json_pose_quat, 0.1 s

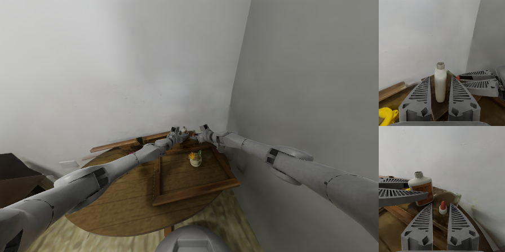R 795 -19 123, 69 53 -50, 61 -80 0, 52. L 789 66 161, 87 -35 -34, -37 -93 0, 63. Base. Camera 51 22 706, 84 0 -54, -1 -100 0
{"right": {"position": [0.795, -0.019, 0.123], "rotation": [0.160, -0.820, -0.277, -0.475], "gripper": 0.052}, "left": {"position": [0.789, 0.066, 0.161], "rotation": [0.108, 0.803, -0.156, 0.565], "gripper": 0.063}, "base": [0.000, 0.000, 0.000]}

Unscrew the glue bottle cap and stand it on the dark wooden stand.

{"right": {"position": [0.789, -0.024, 0.130]}, "left": {"position": [0.781, 0.070, 0.168], "gripper": 0.065}}
